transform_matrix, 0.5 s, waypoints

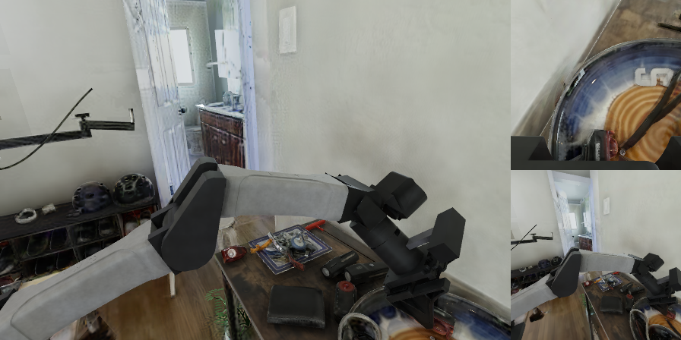R 615 -168 42, 39 -63 -67, -90 -42 -13, 39. Camera 218 -370 438, 40 86 -33, 90 -44 -6
matrix: 0.196 -0.898 0.394 0.615 -0.650 -0.420 -0.634 -0.168 0.734 -0.131 -0.666 0.042; gripper: 0.039

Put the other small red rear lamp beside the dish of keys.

matrix: 0.204 -0.895 0.397 0.611 -0.643 -0.428 -0.635 -0.167 0.738 -0.126 -0.663 0.056; gripper: 0.000
